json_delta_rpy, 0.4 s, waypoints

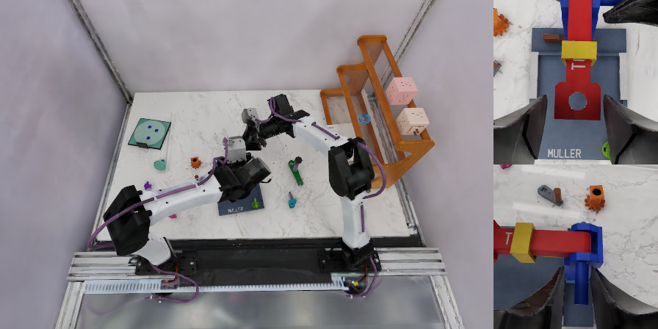R 378 49 145, -17 93 -33, 98 19 3, 24. L 273 72 146, 81 14 -57, 17 -99 0, 54. Camera -167 28 953, 50 0 -87, -1 -100 -1

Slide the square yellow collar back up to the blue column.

{"right": {"position": {"x": 2.4, "y": -4.1, "z": 16.6}, "rotation": {"roll": 0.3, "pitch": -0.4, "yaw": -0.5}, "grip": 0.34}, "left": {"position": {"x": -2.6, "y": 0.1, "z": 11.9}, "rotation": {"roll": 0.0, "pitch": -0.2, "yaw": -0.2}}}
